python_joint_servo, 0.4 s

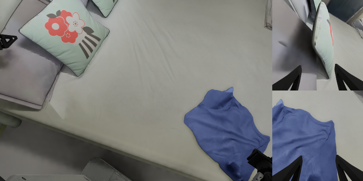R joints -1 -29 -9 87 -24 -47 6, 625 -509 180, 71 -6 -70, -9 -100 -1, 59. L joints -20 47 43 -68 53 39 41, 435 831 306, 91 -9 -41, 15 -85 51, 59. Torso joints -386. Base. Camera 238 -69 1109, 34 22 -91, 54 -84 0
right.servo_j([-0.025, -0.502, -0.155, 1.513, -0.414, -0.828, 0.113])
right.gripper.move(0.059)
left.servo_j([-0.343, 0.813, 0.751, -1.191, 0.926, 0.674, 0.720])
left.gripper.move(0.059)
torso.move(-0.386)
base.move(0.000, 0.000, 0.000)

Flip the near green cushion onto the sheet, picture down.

right.gripper.move(0.060)
left.servo_j([-0.203, 0.853, 0.626, -1.023, 1.061, 0.715, 0.725])
left.gripper.move(0.045)
